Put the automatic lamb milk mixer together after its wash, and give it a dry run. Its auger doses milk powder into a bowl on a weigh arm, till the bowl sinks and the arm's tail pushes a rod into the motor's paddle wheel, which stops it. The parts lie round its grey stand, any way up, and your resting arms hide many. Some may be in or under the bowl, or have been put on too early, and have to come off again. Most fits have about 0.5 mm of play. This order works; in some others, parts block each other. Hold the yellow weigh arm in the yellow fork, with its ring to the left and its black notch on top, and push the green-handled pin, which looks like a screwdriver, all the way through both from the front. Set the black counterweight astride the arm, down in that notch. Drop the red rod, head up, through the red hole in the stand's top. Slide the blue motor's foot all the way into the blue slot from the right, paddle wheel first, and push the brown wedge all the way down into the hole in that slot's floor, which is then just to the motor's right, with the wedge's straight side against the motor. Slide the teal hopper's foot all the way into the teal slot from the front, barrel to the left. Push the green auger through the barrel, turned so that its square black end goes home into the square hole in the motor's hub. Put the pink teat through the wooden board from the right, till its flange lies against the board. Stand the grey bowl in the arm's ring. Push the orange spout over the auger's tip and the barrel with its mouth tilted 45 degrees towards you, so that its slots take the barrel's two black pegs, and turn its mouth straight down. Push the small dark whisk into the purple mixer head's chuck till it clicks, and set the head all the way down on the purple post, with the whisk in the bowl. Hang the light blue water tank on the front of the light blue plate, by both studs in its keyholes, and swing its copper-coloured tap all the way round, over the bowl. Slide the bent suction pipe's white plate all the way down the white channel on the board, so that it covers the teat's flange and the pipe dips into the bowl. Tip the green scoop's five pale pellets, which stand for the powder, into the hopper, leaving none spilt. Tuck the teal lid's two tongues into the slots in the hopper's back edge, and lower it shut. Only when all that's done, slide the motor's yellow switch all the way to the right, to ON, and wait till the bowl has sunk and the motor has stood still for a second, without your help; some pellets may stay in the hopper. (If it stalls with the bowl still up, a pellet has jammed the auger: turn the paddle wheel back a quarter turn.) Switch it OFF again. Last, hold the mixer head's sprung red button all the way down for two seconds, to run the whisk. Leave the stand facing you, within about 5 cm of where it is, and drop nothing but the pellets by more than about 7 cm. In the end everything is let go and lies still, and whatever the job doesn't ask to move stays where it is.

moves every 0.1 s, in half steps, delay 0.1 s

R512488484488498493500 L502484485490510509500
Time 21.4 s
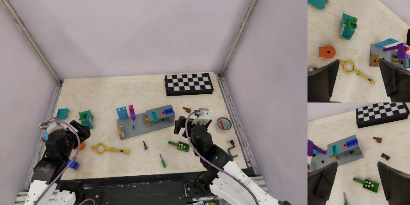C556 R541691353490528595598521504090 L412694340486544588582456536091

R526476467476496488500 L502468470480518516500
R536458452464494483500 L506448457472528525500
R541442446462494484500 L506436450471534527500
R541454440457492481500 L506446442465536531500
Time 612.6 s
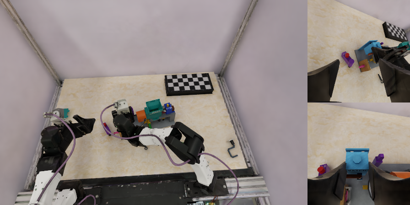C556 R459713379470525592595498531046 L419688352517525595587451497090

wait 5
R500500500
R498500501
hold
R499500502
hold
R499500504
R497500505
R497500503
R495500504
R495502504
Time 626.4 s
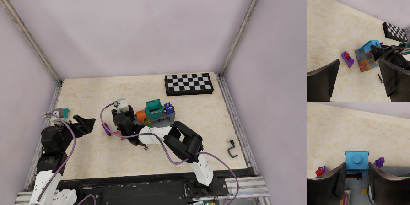C556 R459714381470525592595497532046 L419688352517525595587451497090

R501508502
R501508502
R501506502
R501506502
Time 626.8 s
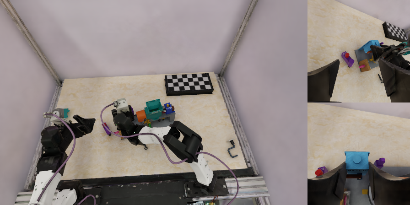C556 R458714382470525592595497532046 L419688352517525595587451497090

R501504502
R501506502
R500508500
R500508500
R500510500
R499510498
R499512498
R499514498
R499514498
R499516498
R499516498
R499516498
R499518498
R500516500
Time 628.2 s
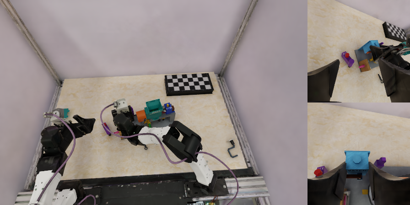C556 R458715382470525592595496532046 L419688352517525595587451497090

R500516500
R502516499
R500514500
R499514498
R499516498
R500516500
R500514500
R499512498
R499510498
R499506496
R499504496500500500490
R499504496
R499504496
R499504496
R499504496
R499504496
R499504498
R500504500
R502504499
R502504499
R500504500
R502504499
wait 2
R499500498500500500526
R497500497501498498526
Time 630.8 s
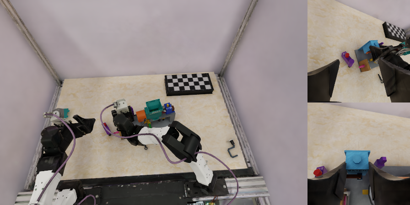C556 R458716382471524592595496531046 L419688352517525595587451497090

R497500497501500498524
hold
hold
hold
